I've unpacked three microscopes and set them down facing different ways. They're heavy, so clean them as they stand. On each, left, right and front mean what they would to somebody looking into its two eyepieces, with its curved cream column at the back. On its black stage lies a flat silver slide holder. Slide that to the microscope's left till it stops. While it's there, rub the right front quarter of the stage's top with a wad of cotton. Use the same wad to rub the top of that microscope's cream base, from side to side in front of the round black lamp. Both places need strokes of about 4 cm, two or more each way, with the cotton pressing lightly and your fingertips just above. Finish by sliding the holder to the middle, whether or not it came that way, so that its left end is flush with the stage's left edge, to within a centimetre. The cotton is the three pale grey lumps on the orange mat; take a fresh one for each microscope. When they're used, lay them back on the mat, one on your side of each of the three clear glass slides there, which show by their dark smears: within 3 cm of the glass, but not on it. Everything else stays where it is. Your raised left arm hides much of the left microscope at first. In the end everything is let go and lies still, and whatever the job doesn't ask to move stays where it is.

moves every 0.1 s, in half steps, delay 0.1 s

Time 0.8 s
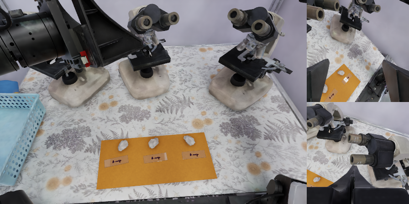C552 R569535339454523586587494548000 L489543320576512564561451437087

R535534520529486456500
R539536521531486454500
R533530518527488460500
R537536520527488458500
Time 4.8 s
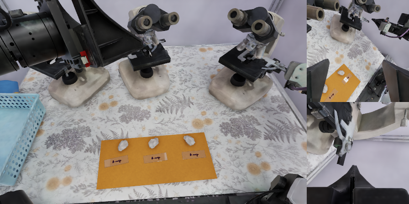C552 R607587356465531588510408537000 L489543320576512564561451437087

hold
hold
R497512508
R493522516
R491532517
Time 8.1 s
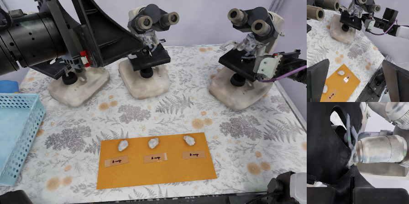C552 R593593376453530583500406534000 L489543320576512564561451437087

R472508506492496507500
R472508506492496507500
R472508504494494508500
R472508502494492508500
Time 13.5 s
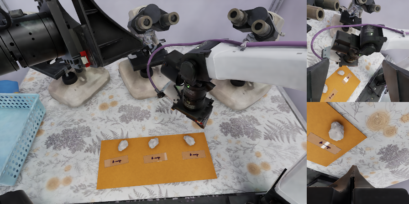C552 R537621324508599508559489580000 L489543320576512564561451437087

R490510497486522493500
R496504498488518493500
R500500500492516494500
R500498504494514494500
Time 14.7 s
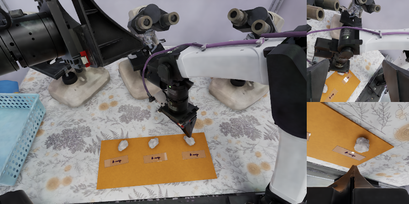C552 R528628320509599490571501571000 L489543320576512564561451437087

R521490515504502494500
R521490515505502492500
R521490515505502492500
R519490513504500494500
R517492513504500494500
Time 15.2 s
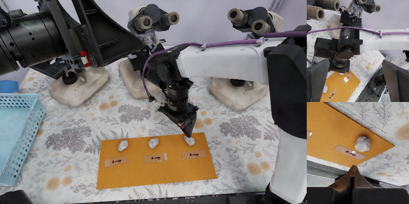C552 R528627320510599489571501571000 L489543320576512564561451437087

R515494511
R511496511
R506496506
R502498504
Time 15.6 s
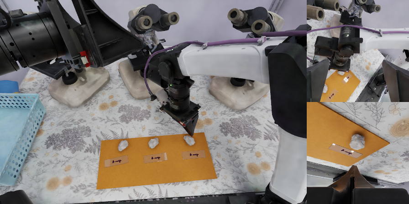C552 R530627321512599491571498570000 L489543320576512564561451437087

hold
hold
hold
R498508502500500502540
R500518504500502502540
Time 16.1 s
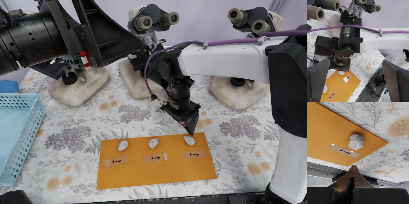C552 R530627321512599491571498570006 L489543320576512564561451437087

R500528504500502502540
R500538504500502502512
R500548502498502500509
R502556496
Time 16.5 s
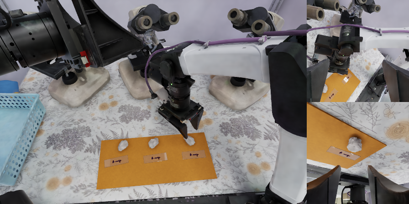C552 R530628323511599493572498570049 L489543320576512564561451437087

R504556494
R506552492
R504546494
R504544494
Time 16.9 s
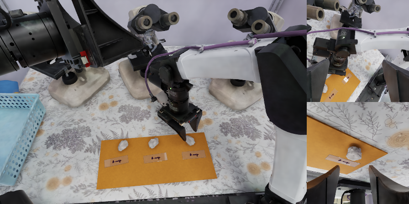C552 R530632323511599492572498569050 L489543320576512564561451437087

R505544492
R507544490
R507540488
R507534490
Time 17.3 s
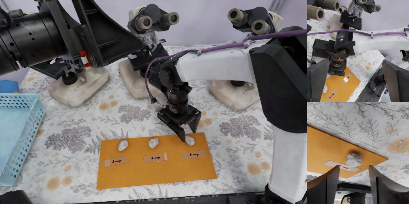C552 R530635323511599492572498569050 L489543320576512564561451437087

R507528490
R507526488
R509524489
R509524489
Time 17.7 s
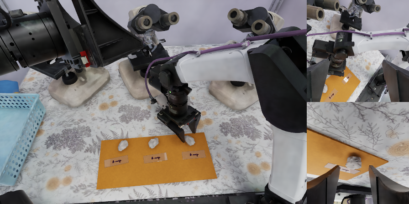C552 R530636323511599493572498569050 L489543320576512564561451437087

R507520488
R502514494
R500506498
hold
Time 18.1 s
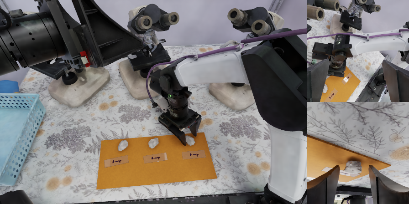C552 R531639322512599491572498569050 L489543320576512564561451437087

hold
hold
hold
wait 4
R500498498500502500460
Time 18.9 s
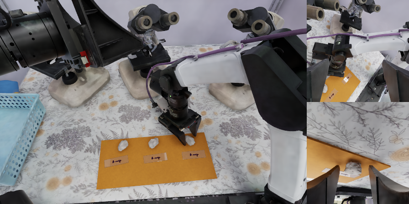C552 R531639322512599491572498569050 L489543320576512564561451437087

R500498498500502500460
R500498498500502500460
R500498500502500500477
R500496500502500502478
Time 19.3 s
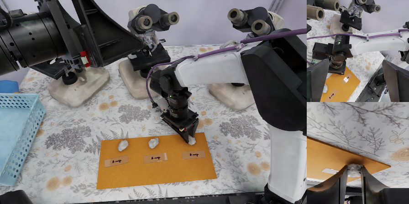C552 R531639322512599490572498569022 L489543320576512564561451437087

R500496500502500502478
R496496502
R496494506
R494494506
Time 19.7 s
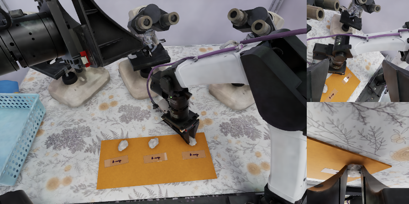C552 R531640321513599490572498569022 L489543320576512564561451437087

R496494506
R496494504
R496496504
hold
hold
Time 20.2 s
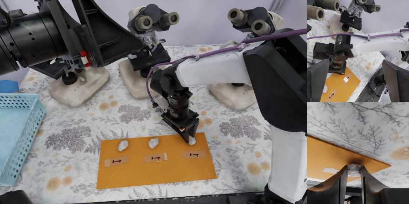C552 R531639322511599491572498569022 L489543320576512564561451437087

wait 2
R500474500
R502446502
R508438506508502503490
R513436511516504507490
R521448511522506507490
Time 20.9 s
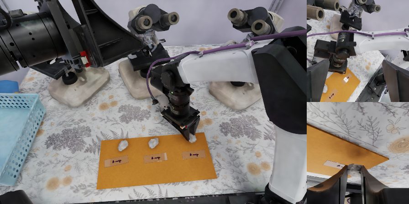C552 R530632323508600495573498569022 L489543320576512564561451437087

R530462508524508508490
R535478510526508506490
R535484516530510506490
R532482526536510508490
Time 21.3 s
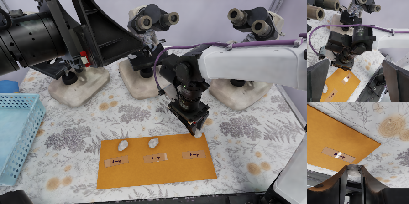C552 R534626323503600504575496566022 L489543320576512564561451437087

R530478530539512511490
R532474534543512511490
R532472538545514513490
R535470542549514513490
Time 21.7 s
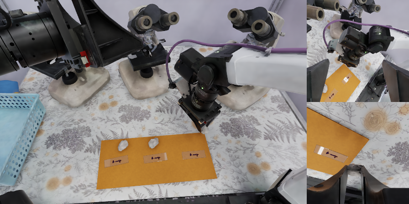C552 R540621324495597523579490561022 L489543320576512564561451437087

R537468544551516515490
R539466547555516516490
R537462548555516518490
R537460550557514518490
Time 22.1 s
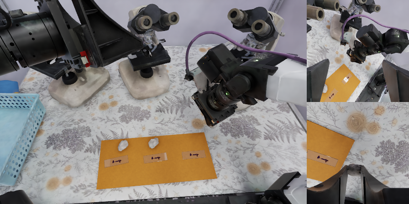C552 R547616327489589545584485551022 L489543320576512564561451437087

R535458552557514516490
R535456554557514516490
R535452554557514516490
R535452554557514516490
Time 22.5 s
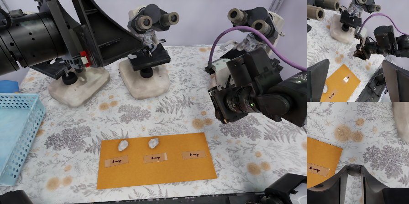C552 R552611329484575564589483542022 L489543320576512564561451437087

R535450552555514516490
R529450550551512513490
R525450550547510513490
R519452547543508513490
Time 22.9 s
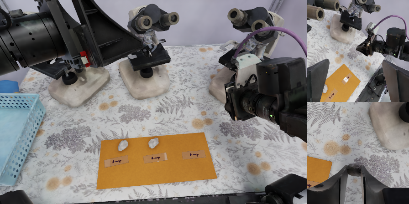C552 R559606333485557581593481531022 L489543320576512564561451437087

R517454545541508513490
R515452543541506513490
R515450543541506515490
R517446545541506515490
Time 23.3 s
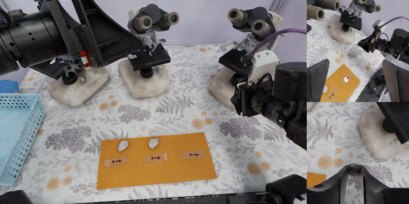C552 R563601337487542590596482523022 L489543320576512564561451437087

R517442547541506515490
R517438551541506515490
R517436553543506515490
R520434557545508515490
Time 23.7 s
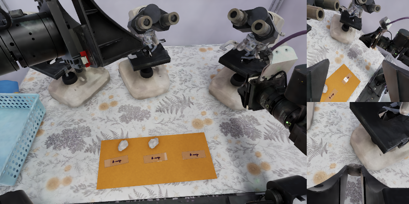C552 R568595342490524596598486513022 L489543320576512564561451437087

R520440559543508515490
R518444557541506515490
R509452545533504512490
R508458539531502512490
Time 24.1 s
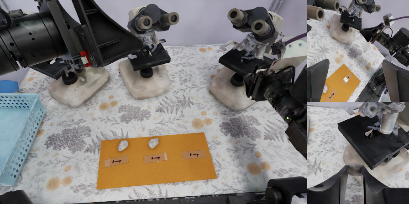C552 R572591348494511599599488507022 L489543320576512564561451437087

R508462535529502512490
R512472533525504512490
R510474531523504510490
R506472528523502510490
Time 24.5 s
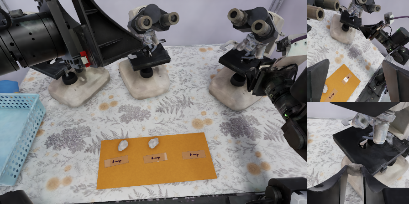C552 R574589352496503600600491504022 L489543320576512564561451437087

R506476524521502509490
R510478525521502509490
R509476521522502507490
R503478516518500507490
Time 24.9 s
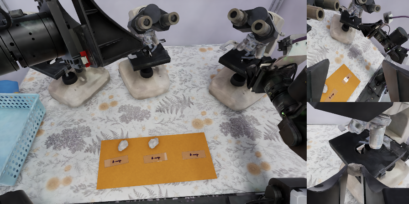C552 R576590355498499600600493502022 L489543320576512564561451437087

R499480510514500505490
R497480508512500505490
R498484506510500505490
R498486506510500505490
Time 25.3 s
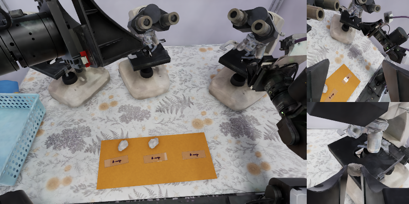C552 R576589356498496600600494502022 L489543320576512564561451437087

R498490506508500503490
R498492504
R498494502
R498494500
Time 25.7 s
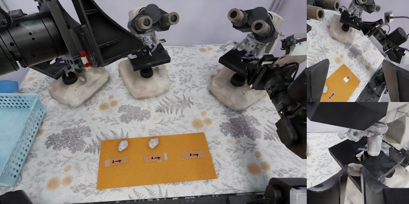C552 R576587357498493600600496502022 L489543320576512564561451437087

hold
hold
R498504500
R500504500
R502504500
R502504500
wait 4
R502514500
R504526498
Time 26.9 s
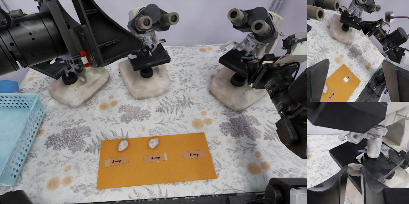C552 R576587357498492600600496502022 L489543320576512564561451437087

R504534498
R502526500
R502514502
R502518500
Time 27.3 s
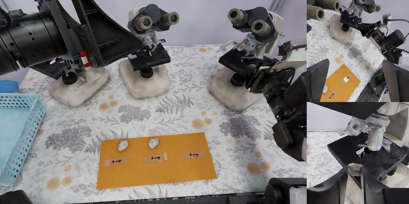C552 R576591356498492600600496502022 L489543320576512564561451437087

R512516503
R524516506
R547518511494500500490
R563518516494500500490
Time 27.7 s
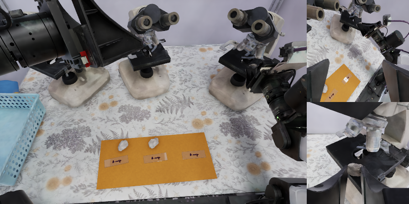C552 R578591357498489599600495501022 L489543320576512564561451437087

R559516516492500499490
R545514517492496501490
R509514509490494501490
R488518501490496501490
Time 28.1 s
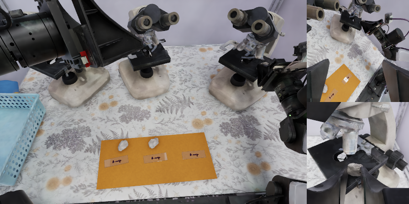C552 R586591359499488599600495500022 L489543320576512564561451437087

R460518493490498503490
R443518486490500503490
R443518482490500501490
R461520483490506501490
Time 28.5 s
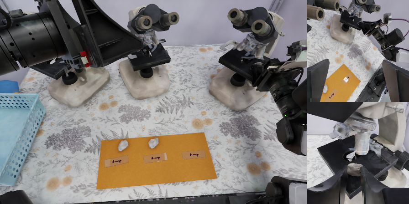C552 R577591358494489599600495505022 L489543320576512564561451437087

R502518494492510501490
R530518502492510499490
R557518510492508499490
R571518515492506499490
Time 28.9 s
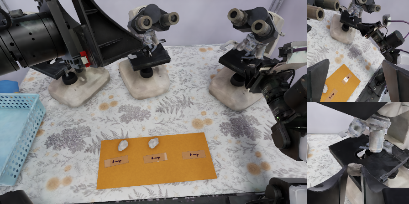C552 R578591357497489599600496502022 L489543320576512564561451437087

R563516516492502499490
R547514517492498499490
R511512509492494499490
R488518501490496501490
